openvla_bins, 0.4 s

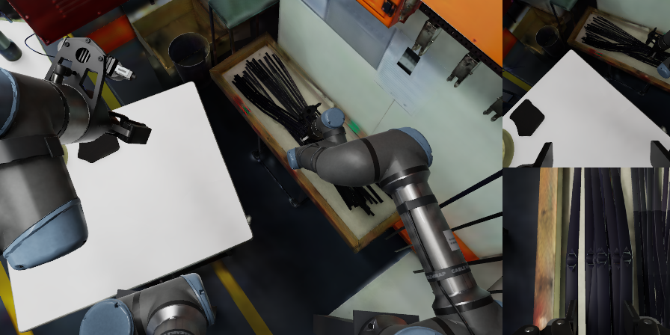R 246 -133 1528, -13 13 98, 81 -56 19, 44. L -229 -84 612, 6 -9 99, 92 40 -2, 88. Camera 1607, -4 -36 -93

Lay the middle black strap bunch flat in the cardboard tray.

134 172 193 131 127 128 14 128 128 128 128 128 128 255
